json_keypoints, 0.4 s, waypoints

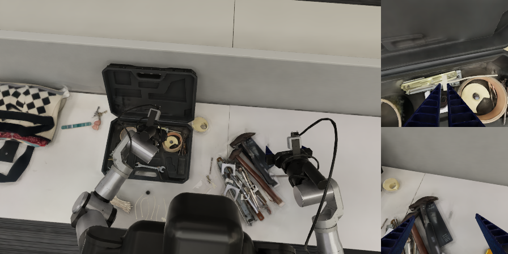R 427 -319 204, 75 22 -62, 26 -97 -3, 103. L 500 174 65, 57 -10 -82, -19 -98 -1, 12. Camera 49 2 1355, 35 2 -94, 8 -100 1
{"right": {"points": [337.0, -345.6, 278.0, 411.2, -259.5, 205.4, 443.2, -378.6, 201.6]}, "left": {"points": [431.6, 186.7, 162.8, 496.5, 158.5, 64.6, 502.6, 190.1, 64.8]}}

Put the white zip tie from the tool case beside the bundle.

{"left": {"points": [421.5, 189.5, 194.4, 487.7, 166.6, 96.5, 491.5, 186.2, 96.5]}}
